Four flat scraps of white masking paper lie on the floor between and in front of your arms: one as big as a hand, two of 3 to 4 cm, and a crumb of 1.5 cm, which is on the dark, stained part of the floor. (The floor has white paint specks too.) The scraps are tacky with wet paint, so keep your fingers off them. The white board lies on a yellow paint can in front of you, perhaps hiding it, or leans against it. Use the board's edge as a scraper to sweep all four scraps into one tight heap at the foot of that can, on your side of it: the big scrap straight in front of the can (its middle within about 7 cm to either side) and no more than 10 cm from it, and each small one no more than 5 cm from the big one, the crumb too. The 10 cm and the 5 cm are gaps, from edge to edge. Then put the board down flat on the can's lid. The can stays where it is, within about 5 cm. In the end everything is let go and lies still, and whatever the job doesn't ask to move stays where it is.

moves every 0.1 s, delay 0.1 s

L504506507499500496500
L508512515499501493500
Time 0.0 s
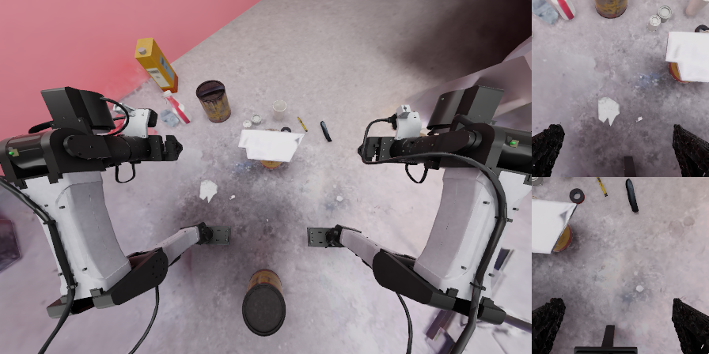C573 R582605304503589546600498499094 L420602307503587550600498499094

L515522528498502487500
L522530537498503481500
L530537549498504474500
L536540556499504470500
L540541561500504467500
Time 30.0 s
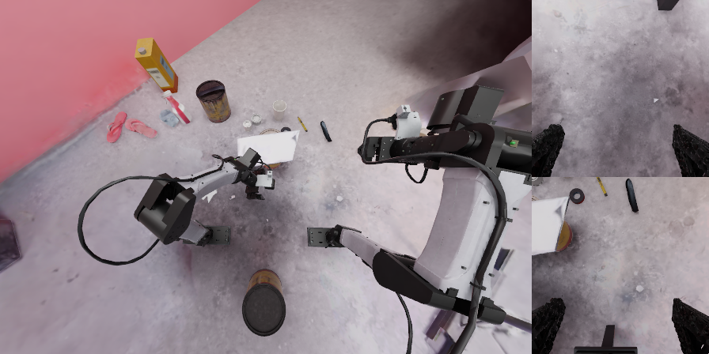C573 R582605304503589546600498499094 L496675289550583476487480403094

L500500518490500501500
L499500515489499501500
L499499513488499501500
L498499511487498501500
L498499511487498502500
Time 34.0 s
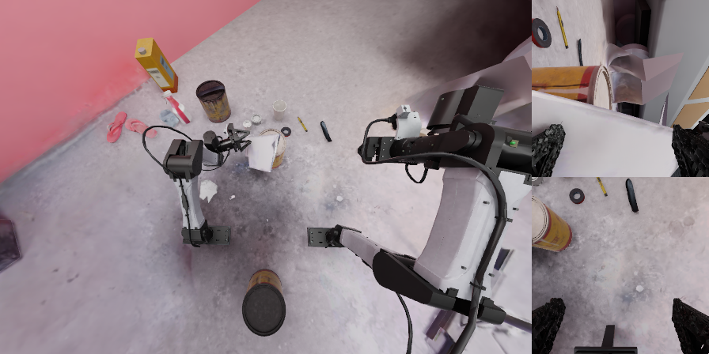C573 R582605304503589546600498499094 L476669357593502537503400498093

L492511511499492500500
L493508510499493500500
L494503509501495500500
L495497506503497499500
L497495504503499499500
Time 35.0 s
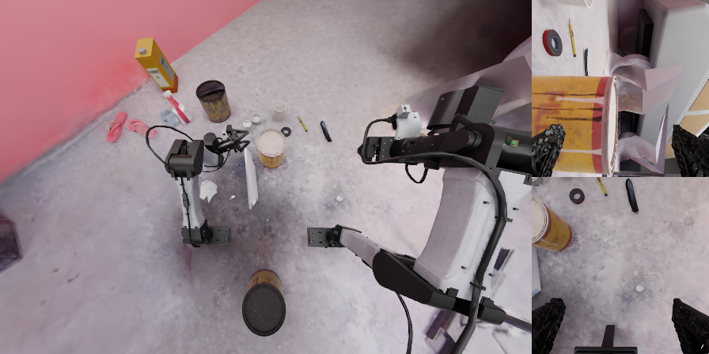C573 R582605304503589546600498499094 L474673359590503543503400501093

L501497500
L501498500
L501498499
L501498499
L501498499
hold
L501498499
hold
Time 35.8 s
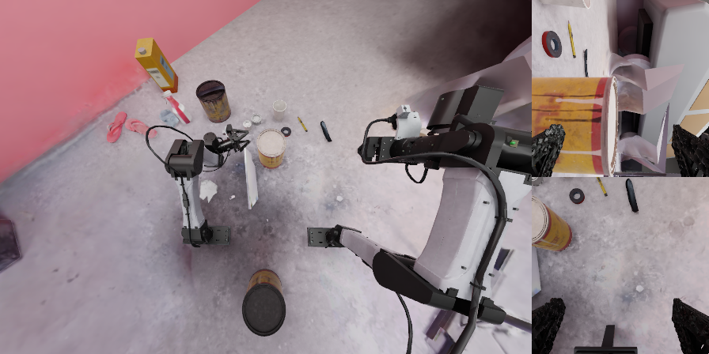C573 R582605304503589546600498499094 L474673360590503543503400500093

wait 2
L501505499
L501511499
L500517499
L500523499
L500529498
L501531496
L500524496
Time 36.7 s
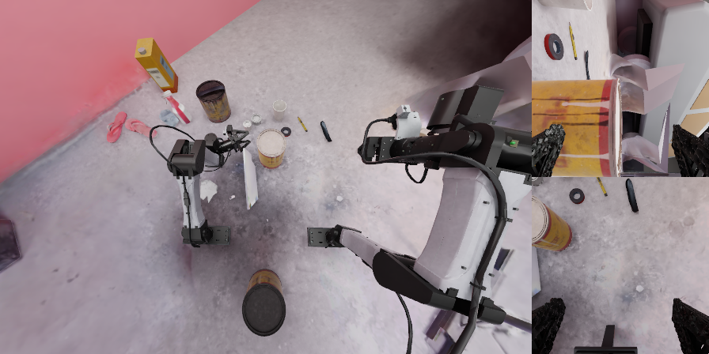C573 R582605304503589546600498499094 L474676360590502544503400499093

L501517496
L501512496
L501511496
L501512496
L501512496
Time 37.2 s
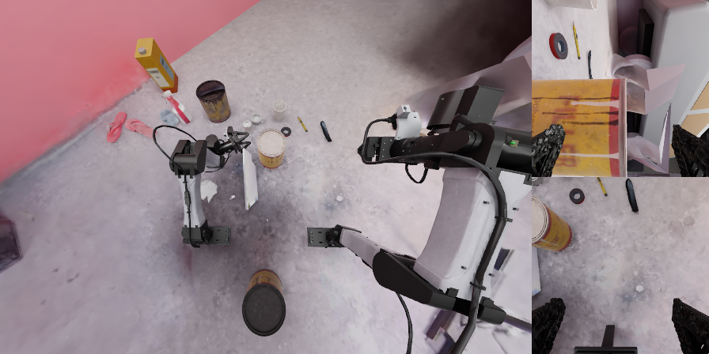C573 R582605304503589546600498499094 L474678360590502544503400499093

L501511496
L501508497
L501503498
hold
hold
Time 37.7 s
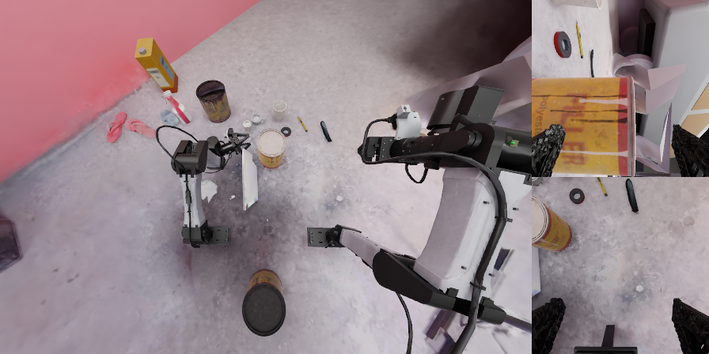C573 R582605304503589546600498499094 L474681360590503543503400499093

hold
L500501500
hold
L492500504
L485498508
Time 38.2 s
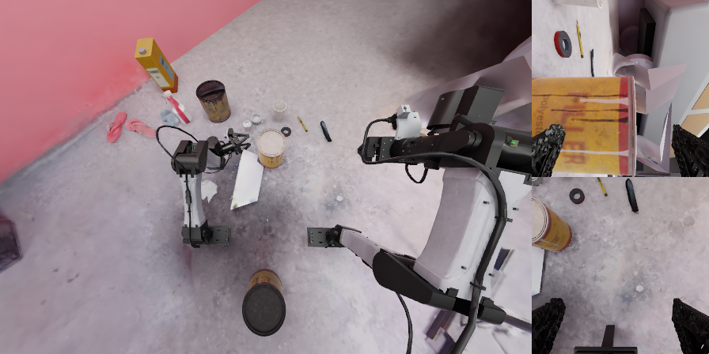C573 R582605304503589546600498499094 L474681359590503543503400499093

L471496515
L460496521
L452494523498498500500
L451495520497498501500
L453490514498496501500
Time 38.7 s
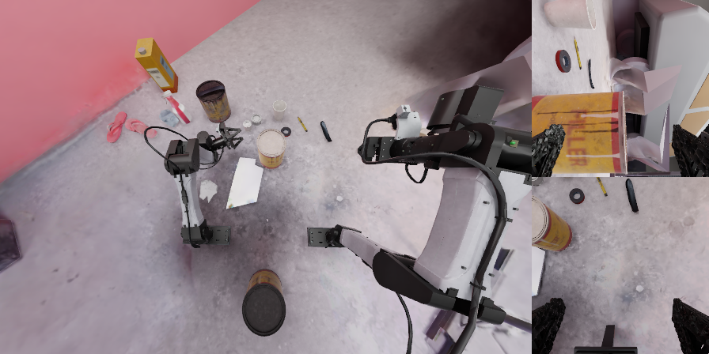C573 R582605304503589546600498499094 L461677367590500545503400495093

L454483511500494501500
L460479508502493501500
L466472509504493501500
L479472508504496501500
L489472507504498502500
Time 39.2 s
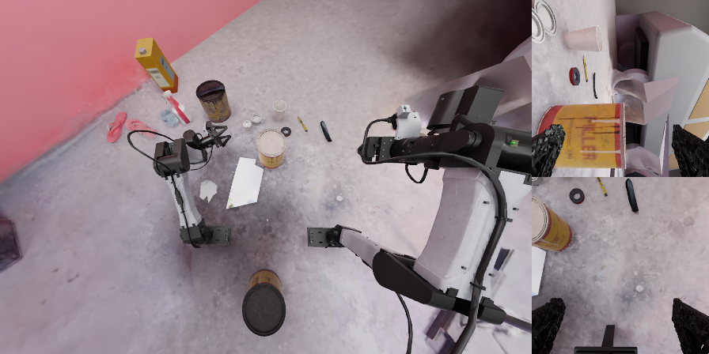C573 R582605304503589546600498499094 L445676370586501552503400496093

L495474506504499501500
L497475506504499501500
L496477506503499501500
L496477506503499501500
L497479505503499501500
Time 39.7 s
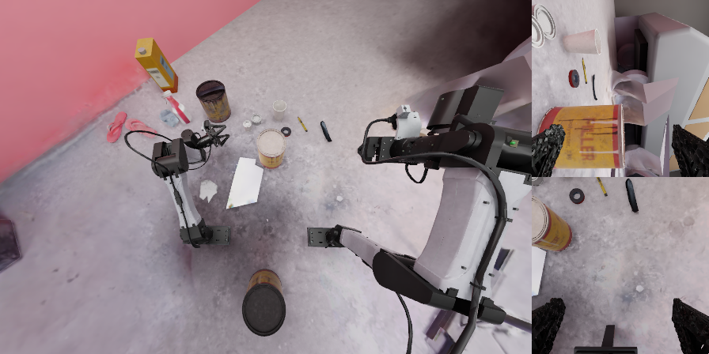C573 R582605304503589546600498499094 L444674371585501552504400495093

L497485504
L497495502
L498503501
L498505500
L499504500
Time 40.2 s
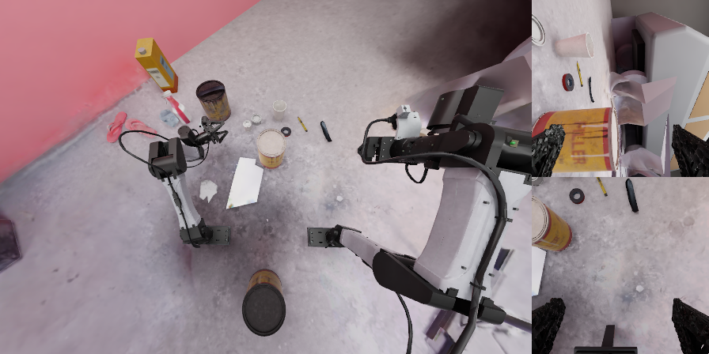C573 R582605304503589546600498499094 L443669372585500552504400492093

L499503500
L500503500
L500503500
L500503500
L500503500
L500503500
L500502500
L500502500
L500502500
L500503500
L500502500
L500502500
L500502500
L500502500
L500502500
L500502500
L500502500
L500502500
R494506501499497500460 L502506496502501503460
R488513502498494500460 L504510493504502506460
R479524504497490500460 L508517487507504511460
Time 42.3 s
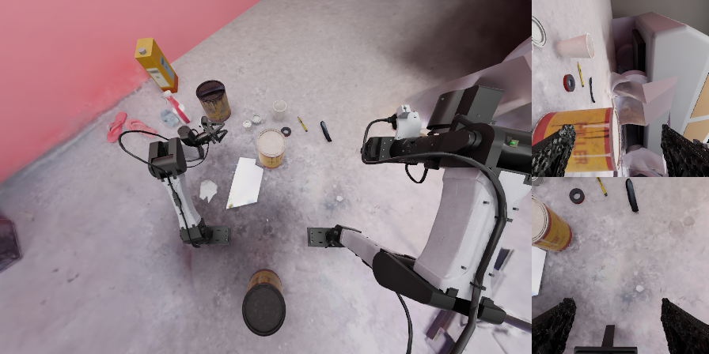C573 R581605303502589545600498500065 L443669372585500552506401490065

R471530506497486500460 L511523481509505515460
R464535508498483499460 L515527474513507519460
R460536509500481499474 L517524470517509523474
R456539509501479499491 L517519468521511526491
R455540510502479499500 L518517468523513527500
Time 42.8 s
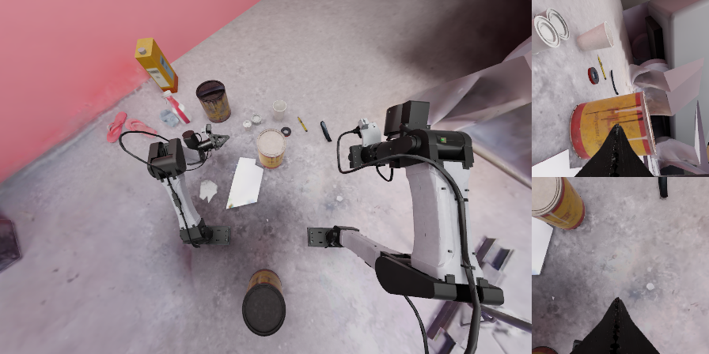C573 R569622304493594534598500519000 L445682364586512549525406478000

R454542510503478499500 L519518466523515528500
R453543511503478500500 L519522463521516528500
R453545511502478500500 L516523461519518528500
R452548511501478500500 L514521460517519527500
R450552509501478501500 L511518461516520527500
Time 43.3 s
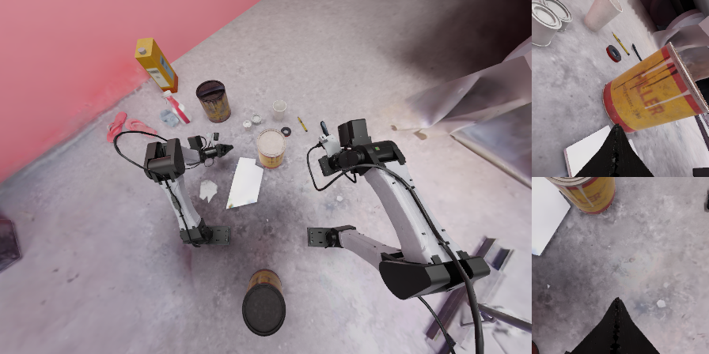C573 R551640305486595529589499545000 L449691354586531541549428451000

R449553507501477501500 L510517460515521526500
R449552506501477502500 L508515460514523525500
R448551506502477503500 L506515460513525524500
R448553502502478503500 L504513460511526524500
R448554498502478503500 L502512459510527523500
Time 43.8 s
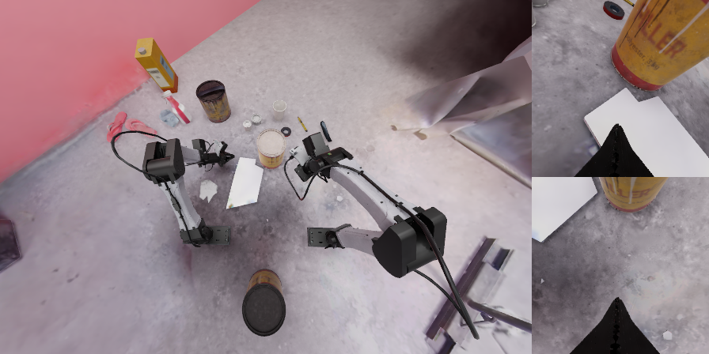C573 R534662305480596521573500568000 L449700343580553529554459426000

R448554495503478503500 L501511459509528522500
R449554493503479504500 L499511459507528521500
R450554492503479504500 L497510459506529521500
R450554493503479505500 L496509459505529520500
R450554496504478505500 L494507460504530520500
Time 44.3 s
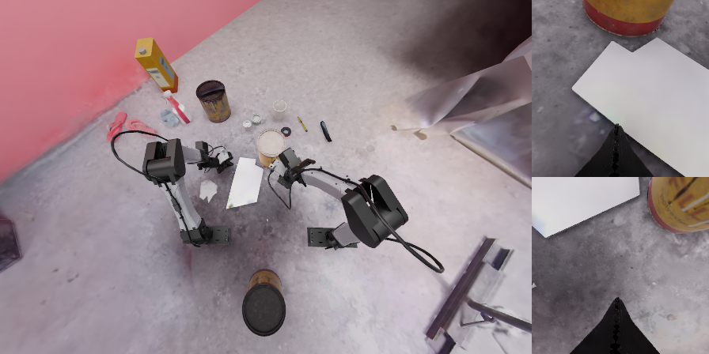C573 R516684302476596515553500585000 L447708333567572515536485408000

R450553498504478506500 L493506461503530519500
R451550504504479507500 L492505462502530519500
R450545511505479508500 L492504462501530518500
R454537516506482509500 L492504464499527516500
R460533513505483509500 L493503467498524514500
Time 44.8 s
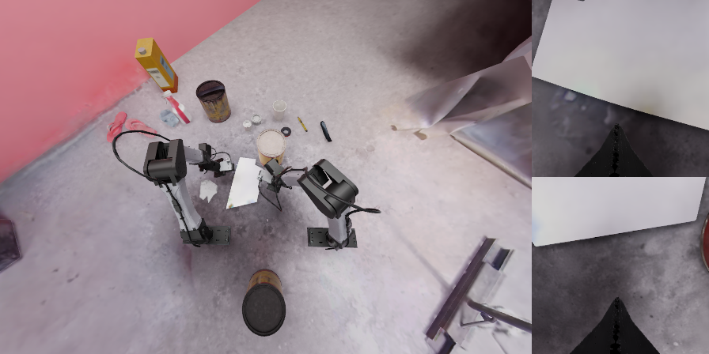C573 R502706301471595510531500595000 L442714324549587502505500400000

R471528507503487507500 L495505471497519510500
R478525503502489505500 L498506474496515507500
R484515499501492504500 L501502478495510503500
R488508497500494503500 L504500479494506501500
R490504496500495503500 L506499480493503500500
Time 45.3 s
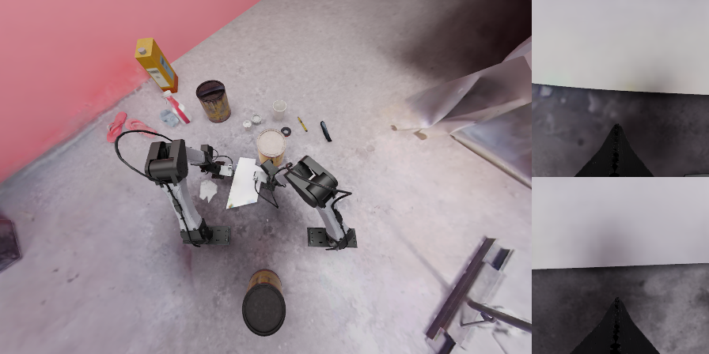C573 R496716305465593510521497598000 L438717321536593498485504401000

R490503496499496503500 L508499480492502499500
R491504495499496502500 L508499480492502498500
R492504495499496502500 L508498480492502498500
R494504495499497502500 L507498480493501498500
R497504496 L506498483494500498500
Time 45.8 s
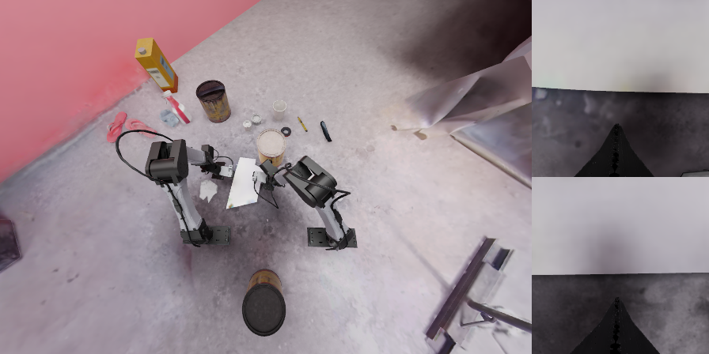C573 R494716305463592510519497598000 L439717319535593496483502402000

R499503498 L504498489496500498500
L503497498
L502497502
L502497504
L502497504
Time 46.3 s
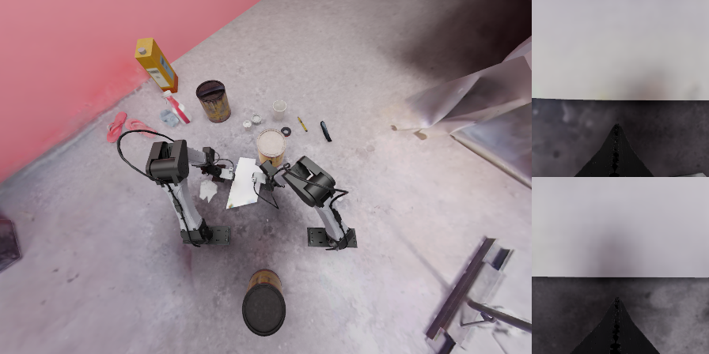C573 R493717304462592509517498598000 L440718315536593490482496402000

L502497505
L501497505
L501497504
L500498504
L500498504
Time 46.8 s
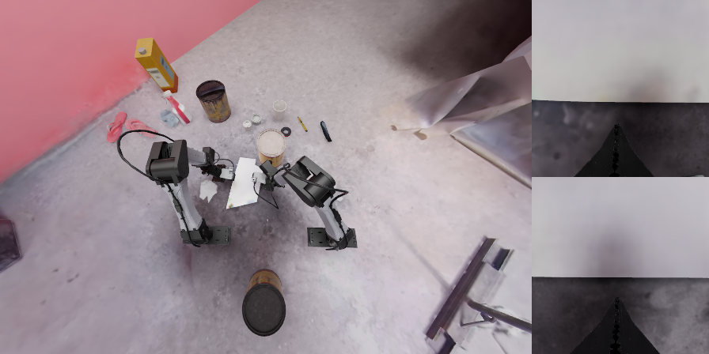C573 R493717304462592509517498598000 L440717315537592490482497402000

L499498504
L499498504
L499499503
L499499503
L499500502
L499500502
hold
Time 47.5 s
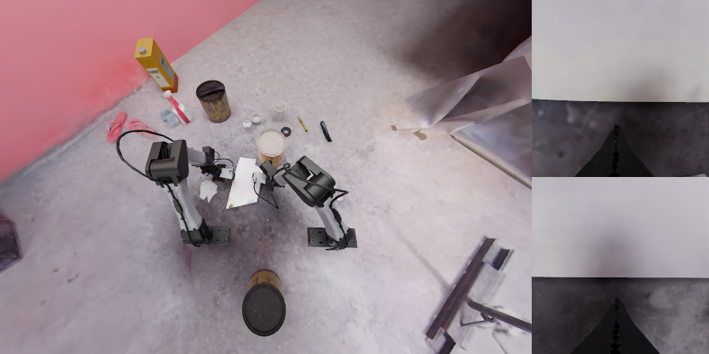C573 R493717304462592509517498598000 L440717315537592491482497402000

hold
R499505500 L501505501
R498510500 L502510501
R498513501 L502514500
R497513502 L503518499
R495509503 L504521498
R494507504 L504524496
